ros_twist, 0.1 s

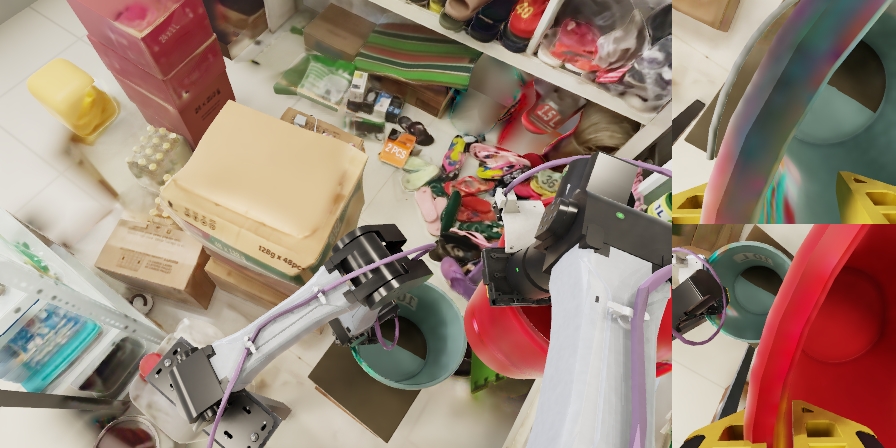R 355 -96 160, 14 6 -99, 60 -80 4, 5. L 272 57 -293, 19 -4 -98, 62 -77 15, 42. Camera 89 -9 702, 34 25 -91, 59 -81 0

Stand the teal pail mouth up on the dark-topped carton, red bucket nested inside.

right_twist: {linear: {x: 0.000, y: 0.000, z: 0.000}, angular: {x: 0.00, y: 0.00, z: 0.00}}
right_gripper: {position: 0.000}
left_twist: {linear: {x: -0.002, y: -0.005, z: 0.022}, angular: {x: -0.04, y: 0.00, z: 0.00}}
left_gripper: {position: 0.042}
